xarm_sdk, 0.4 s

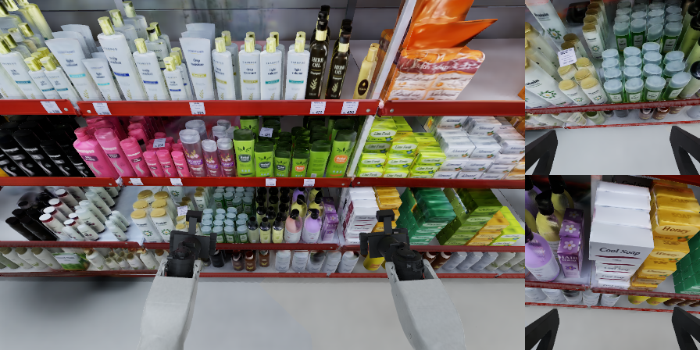R 591 -282 312, 79 -6 -61, 4 -99 15, 89. L 584 292 297, 76 9 -64, 0 -99 -14, 89. Base. Camera 157 62 1042, 68 2 -73, 2 -100 -1
right.set_servo_cartesian([590.9, -282.2, 311.7, 166.5, -51.0, 12.9])
right.set_gripper_position(844)
left.set_servo_cartesian([584.4, 292.3, 297.3, -167.9, -49.0, -9.3])
left.set_gripper_position(844)
base.move(0.0, 0.0, 0.0)

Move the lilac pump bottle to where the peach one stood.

right.set_gripper_position(843)
base.move(20.4, 3.7, 0.0)
